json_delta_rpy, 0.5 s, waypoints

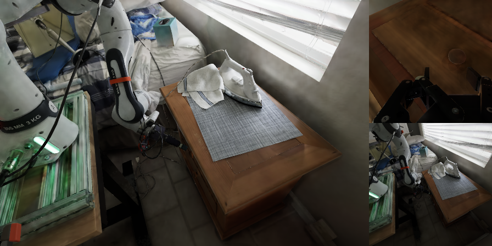R 388 -39 139, 64 -56 -53, 1 69 -72, 65. Camera 280 -503 815, 18 65 -74, 91 -39 -12

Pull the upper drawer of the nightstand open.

{"arm": {"position": {"x": 9.3, "y": -11.2, "z": -43.8}, "rotation": {"roll": 1.7, "pitch": 0.4, "yaw": -0.2}, "grip": 0.74}}
